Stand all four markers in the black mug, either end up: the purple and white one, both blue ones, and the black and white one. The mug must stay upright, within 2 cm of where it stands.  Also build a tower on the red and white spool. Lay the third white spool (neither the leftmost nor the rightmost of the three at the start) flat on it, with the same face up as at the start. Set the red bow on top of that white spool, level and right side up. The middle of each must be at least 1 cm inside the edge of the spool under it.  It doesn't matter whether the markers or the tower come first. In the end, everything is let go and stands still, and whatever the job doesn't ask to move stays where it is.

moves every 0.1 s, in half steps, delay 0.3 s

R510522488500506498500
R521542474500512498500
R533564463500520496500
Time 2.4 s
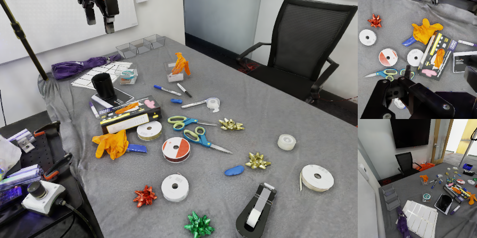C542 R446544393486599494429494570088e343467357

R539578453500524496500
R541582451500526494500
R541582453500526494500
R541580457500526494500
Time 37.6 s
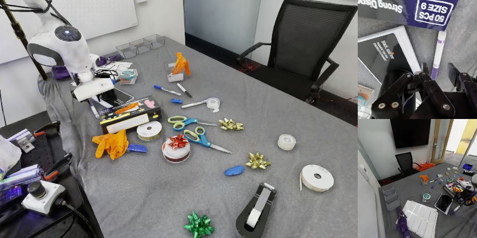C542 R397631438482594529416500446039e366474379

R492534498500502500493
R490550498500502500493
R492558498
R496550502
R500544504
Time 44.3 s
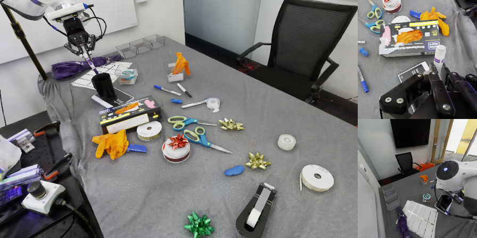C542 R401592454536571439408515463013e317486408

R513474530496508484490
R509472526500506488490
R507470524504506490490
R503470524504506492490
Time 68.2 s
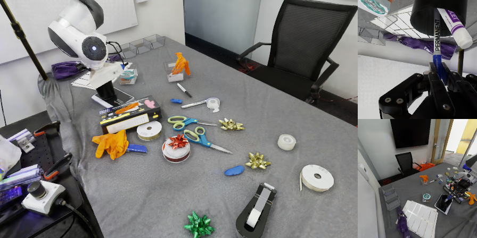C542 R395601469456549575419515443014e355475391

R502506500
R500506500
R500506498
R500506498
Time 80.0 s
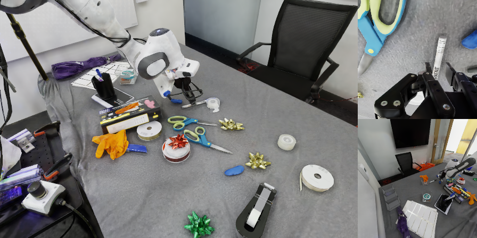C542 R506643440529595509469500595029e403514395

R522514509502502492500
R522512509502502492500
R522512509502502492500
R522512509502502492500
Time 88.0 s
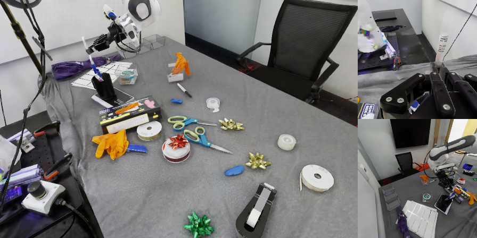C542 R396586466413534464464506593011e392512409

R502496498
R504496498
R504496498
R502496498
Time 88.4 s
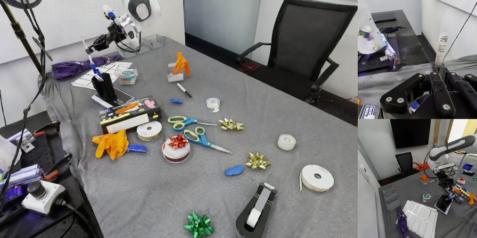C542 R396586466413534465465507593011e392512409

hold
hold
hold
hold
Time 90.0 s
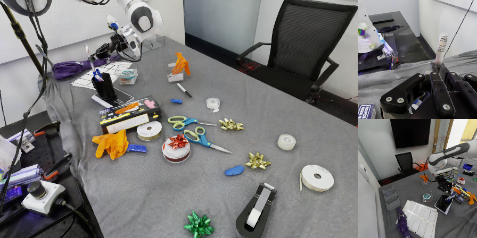C542 R395596466411531466468509594011e394517411

R504546498506494494490
R504546496506492494490
R504546494506492494490
R504546494506492494490
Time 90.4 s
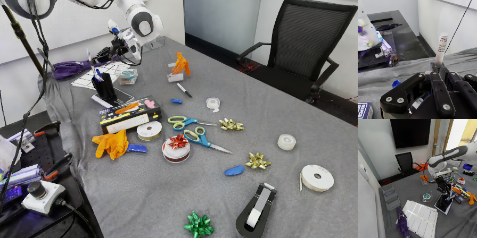C542 R395600466411531467468509594011e395519411

R504546494506494494490
R504548492506494494490
R504542492506494494490
R504536492506492494490
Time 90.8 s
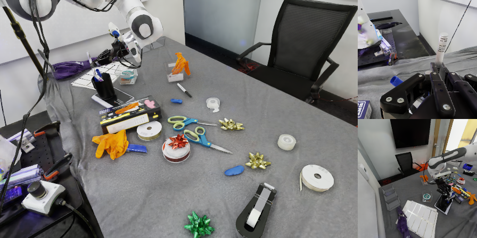C542 R395603466411531467468510594011e395521412

R504530492506492494490
R506528494506492494490
R506528494506494494490
R506528494506494494490
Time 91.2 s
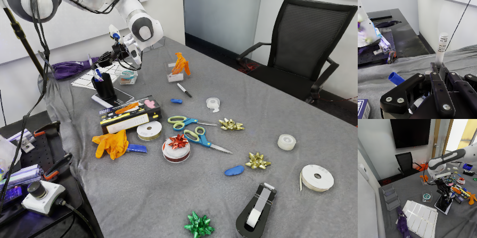C542 R394605466411531467468509594011e395521412

R502522494504494496490
R500516496
R500508498
R502504498
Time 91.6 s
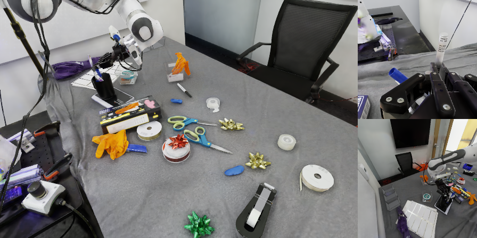C542 R395607466412533465466508594011e395521412

hold
hold
hold
hold
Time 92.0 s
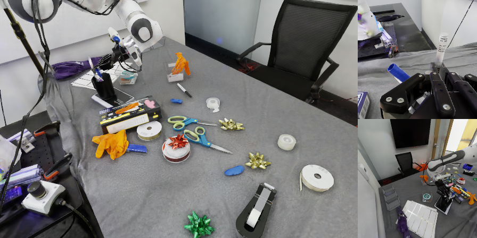C542 R395608465413534464465508593011e395522413

hold
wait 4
R500496502500500500515
R500496502500500500515
R500498502500500500515
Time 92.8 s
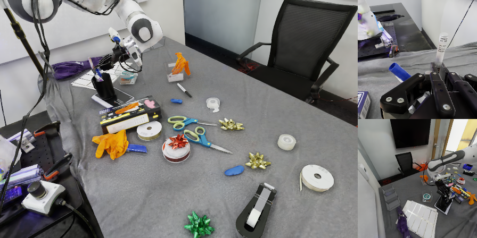C542 R395608465413534464465508593011e395522413

R500498502500500500507
hold
hold
hold
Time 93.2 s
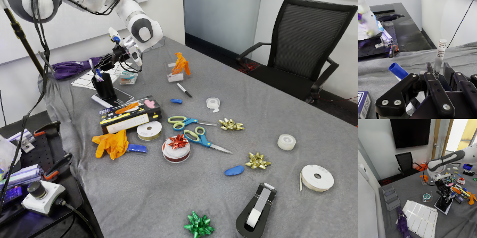C542 R395608465413534465465508593026e395522413

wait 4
R518486506
R536474513
R564476511498510492500
R584488508494518486500
R596504496490526480500
R600516490489532476500
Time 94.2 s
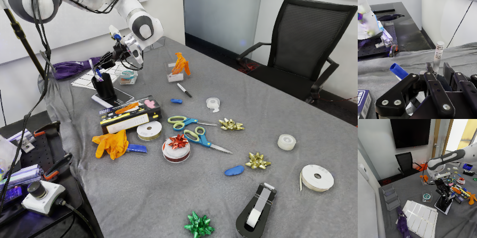C542 R398605467413536465465507594026e396522412

R598526492489534472504
R596532494489536468500
R592528496489536468505
R590522496489538468500
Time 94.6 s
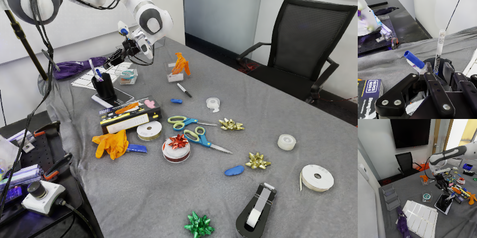C542 R413606466415546475478514597026e398522409

R588518496489538468500
R586518494491540470500
R584518492491542472500
R582520490493542474500
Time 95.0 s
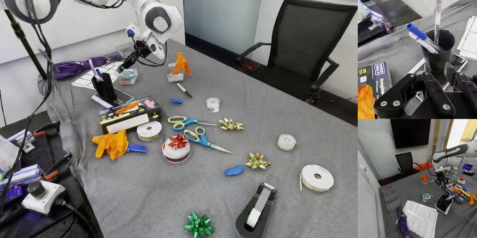C542 R428610464421559485497521598031e400521406

R582520488495542476500
R582520488495544478500
R582520488496544480500
R582520488496544480500
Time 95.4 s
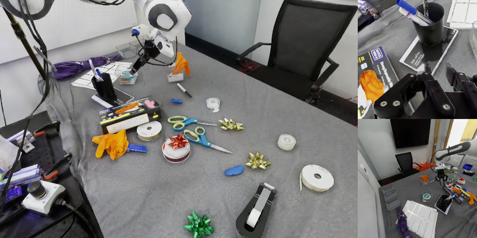C542 R443613463430571496518522596031e401519403

R582520488498544482500
R582520488500546484500
R584520488502546484504
R584520486502546486500
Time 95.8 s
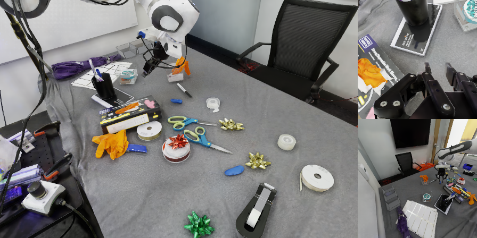C542 R457616462439579508538520590031e402518401

R584522486504546488500
R584522488504546488500
R586526488504546488500
R588530488504546488500
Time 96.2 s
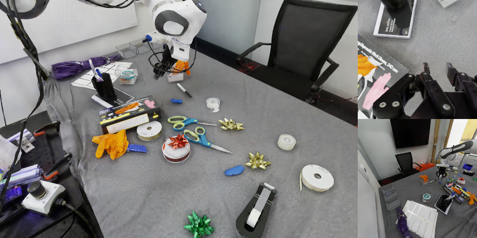C542 R471619460450584521557514581035e404518398

R590534490506546490500
R588538490506544490500
R564532491504534494500
R558534493504528496500
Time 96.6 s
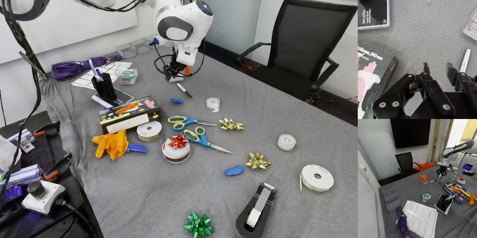C542 R485621458462587532573507568035e406519395

R556532497504526498500
R556532499504524496500
R550530499504520498500
R542530499504518498500
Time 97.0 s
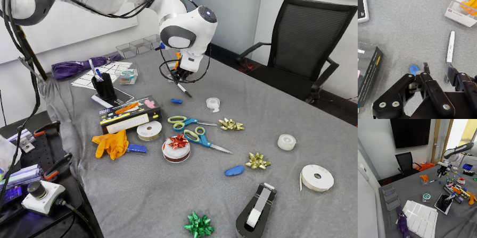C542 R493624457470587538582503557035e408521393

R538530499504516500500
R534528501504514500500
R532526501502512500500
R530526501502512500500
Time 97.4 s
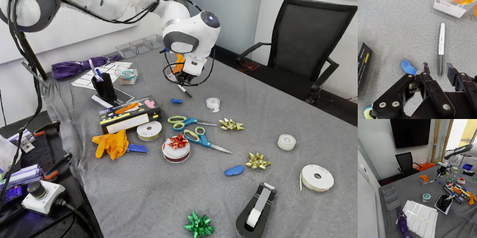C542 R498627456474587541585501552035e409524393

R530524501504512500500
R530526501504512500500
R526522499504510502500
R520518500504510502500
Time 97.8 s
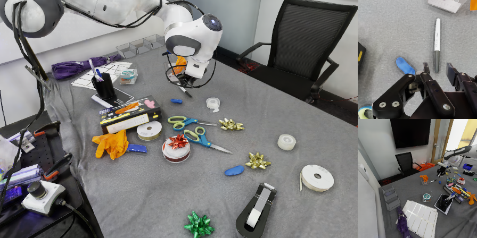C542 R501629456475587542587500550035e410528392

R514514502504508502500
R510512502502508502500
R510510502502508502500
R508512502502508502500
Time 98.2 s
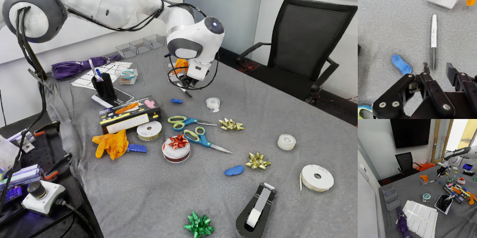C542 R503630455476587543587500549035e411530392

R508512500502506502500
R506510500
R506506500
hold
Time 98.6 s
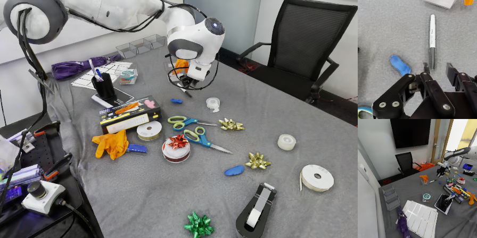C542 R503631456476587544588500547035e411531392

R500498502
R498496502
R498496502
hold
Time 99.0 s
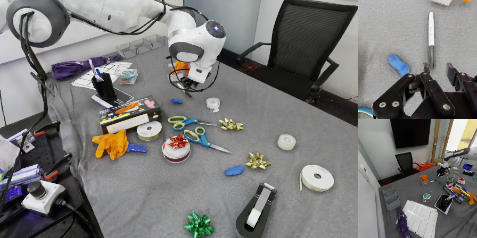C542 R504632456477587544589500546035e412532392

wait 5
R494514508
R490530518
R487546524500500500494
R487556522500500500494
R492552518
R496546510
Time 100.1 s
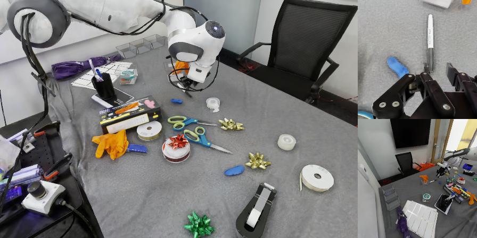C542 R503633458477586545589500546034e412533392

R500538506
R504532504
R506530504
R506522506
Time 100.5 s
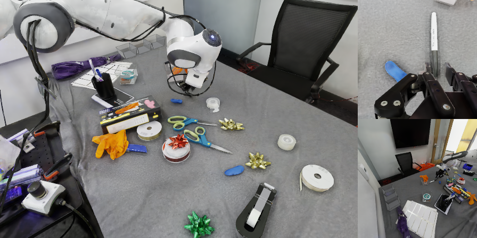C542 R501640459476586545589501546029e412536393

R504522506
R502522504
R500522502
R498522500
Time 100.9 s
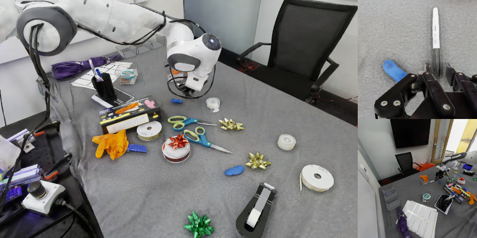C542 R501643459476586545589501545029e412538393

R498518502
R500514502
R500510502
R500508502
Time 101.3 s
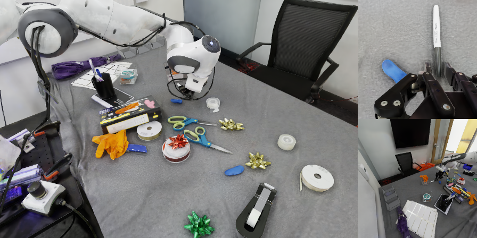C542 R501645459477586545589501545029e412539393

R500508502
R500508502
R500508502
R500508500
R500506500
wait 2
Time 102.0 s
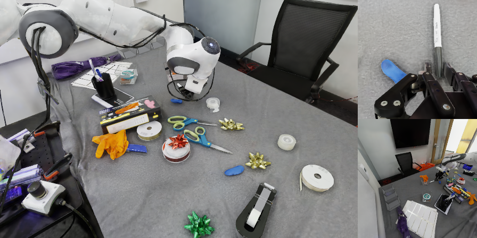C542 R501646459477586545589501545029e412539393

hold
hold
hold
R502500498498500500470
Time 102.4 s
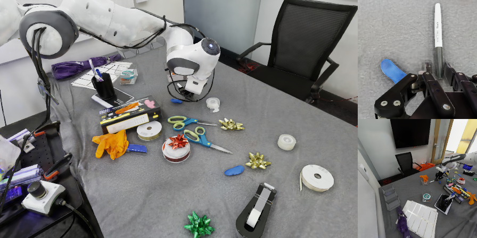C542 R501646459477586545589500546029e412540393

R502500498498500500470
R500500498498500500473
R500502498498500500482
R500500498498500500490
R500500498498500500490
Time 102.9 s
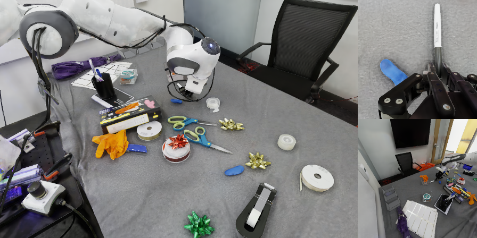C542 R501646459477586545589500546010e412540394

R500502498500500500490
R498502498
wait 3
R498474498
R498448498
R498420498
R496396498
R488382498
